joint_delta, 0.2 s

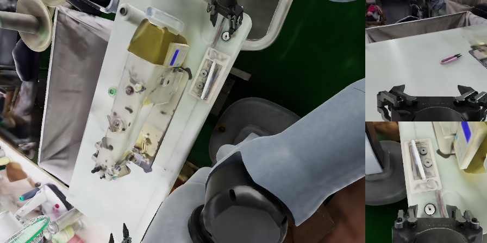R joints -137 23 93 103 16 4 -75, 234 -458 87, 7 40 -91, 98 -18 0, 57. L joints 97 -71 -89 -115 -8 29 71, 295 452 111, 75 -29 -60, -36 -93 0, 103. Camera 55 -367 743, 24 32 -91, -85 -39 -36

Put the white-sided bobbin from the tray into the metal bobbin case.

done
